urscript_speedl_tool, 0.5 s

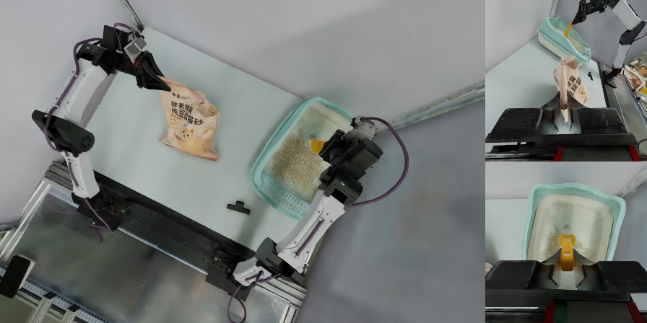R 299 678 133, 25 69 68, 91 6 -40, 21. L -257 686 346, 96 9 -27, -21 -44 -87, 11. Camera 907, 1 99 11, 100 -1 0

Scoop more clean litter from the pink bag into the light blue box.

speedl(in_tool([0.002, 0.000, -0.001, 0.00, 0.00, 0.00]), a=5) # right
rq_move(255) # right
speedl(in_tool([0.003, 0.000, -0.001, -0.01, 0.00, 0.03]), a=5) # left
rq_move(255) # left
